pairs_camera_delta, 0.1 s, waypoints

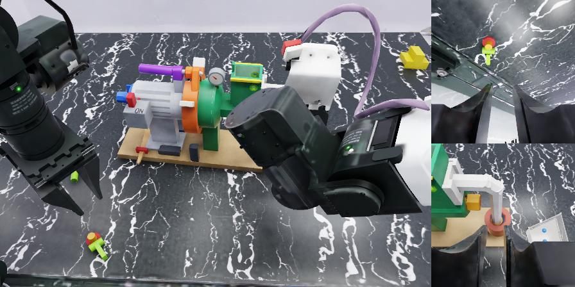R 111 -28 501, 15 -53 84, 99 8 -12, 23. L -186 73 452, 5 65 76, 67 -59 45, 28. Camera 483, -2 -67 -74

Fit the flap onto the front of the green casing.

R: position x=-1 y=-6 z=-6 rotation rx=+0.4 ry=+0.0 rz=+0.7 grip=-1 | L: position x=-9 y=+24 z=+15 rotation rx=+0.5 ry=+1.5 rz=+6.7 grip=+1
